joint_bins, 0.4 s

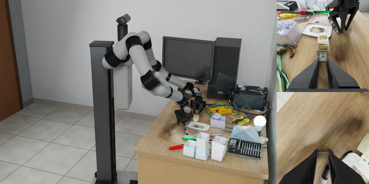R joints -42 41 -74 -95 -3 8 -51, 386 -26 15, -20 45 -87, 91 41 1, 27. L joints -16 28 -22 -65 3 -24 -80, 492 95 20, -12 -86 -50, -99 15 -1, 19. Torso joints 615. Base. Camera 321 -1732 829, -11 93 -34, 99 11 0

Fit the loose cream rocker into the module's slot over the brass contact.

116 138 133 103 148 148 126 64 128 128 128 128 128 128 128 41 128 128 128 128
